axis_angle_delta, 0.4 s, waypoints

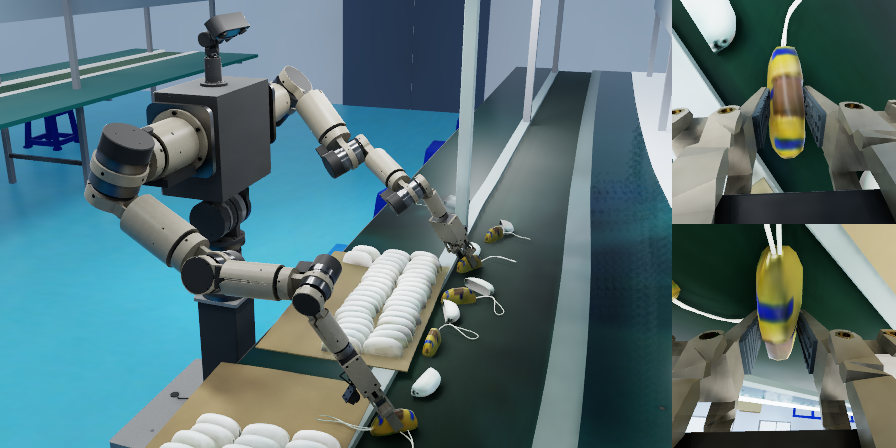R 631 -490 8, 46 24 -85, -59 80 -9, 27. L 624 344 9, 38 38 -84, 84 -53 14, 27. Camera 948 -1674 861, -32 88 -34, 94 34 0

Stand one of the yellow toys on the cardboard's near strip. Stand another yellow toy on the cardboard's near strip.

right position: 0.0 0.0 5.6; rotation: -0.85 -0.36 -0.39 0.2; gripper: 0.0
left position: 0.0 0.1 5.4; rotation: -0.21 0.82 -0.54 0.2; gripper: 0.0
